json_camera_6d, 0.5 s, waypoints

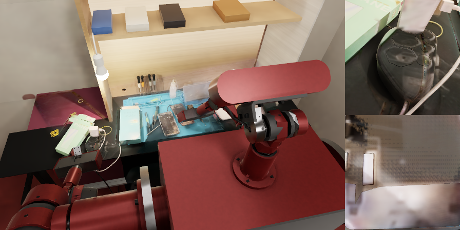R 73 20 1241, -33 23 91, 91 -19 38, 77. L -366 143 1030, -12 -38 92, 98 -21 4, 92. Camera 962, 0 -68 -74
{"right": {"position": [0.073, 0.020, 1.241], "rotation": [-0.259, -0.954, 0.150, 0.907, -0.187, 0.376], "gripper": 0.077}, "left": {"position": [-0.366, 0.143, 1.030], "rotation": [-0.182, -0.901, -0.394, 0.976, -0.213, 0.036], "gripper": 0.092}}

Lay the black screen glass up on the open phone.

{"right": {"position": [0.068, -0.008, 1.191], "rotation": [0.068, -0.950, 0.305, 0.682, 0.268, 0.680], "gripper": 0.062}, "left": {"position": [-0.351, 0.088, 1.012], "rotation": [-0.353, -0.881, -0.314, 0.934, -0.315, -0.166], "gripper": 0.092}}
